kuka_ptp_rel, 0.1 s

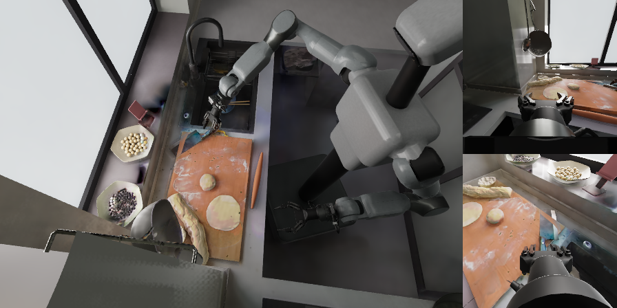R joints 32 31 -97 79 96 -26 -4, 620 -348 268, 47 20 -86, 39 -92 -1, 52. L joints 97 -75 -35 -128 -11 19 3, 419 216 366, 95 -14 -28, -15 -99 0, 89. Camera 660 370 1468, -10 -41 -90, -97 24 0

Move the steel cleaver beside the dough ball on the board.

R: PTP_REL {A1 0.00, A2 0.02, A3 0.02, A4 -0.06, A5 0.01, A6 0.00, A7 -0.03}
R: GRIP(51.3)
